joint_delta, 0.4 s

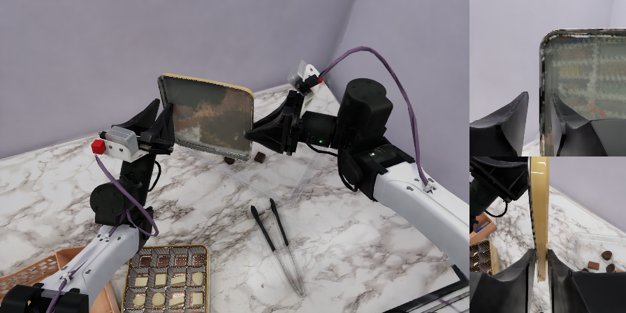R joints 2 90 67 16 -52 3, 440 -161 298, 60 80 -6, 79 -60 -14, 13. L joints -28 131 87 79 7 -10, 545 -3 309, 67 -49 56, -63 -78 7, 28. Camera 122 -9 765, 50 -18 -85, -33 -94 0

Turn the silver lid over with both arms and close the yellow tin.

R501494498514514504487 L500501494498503507502
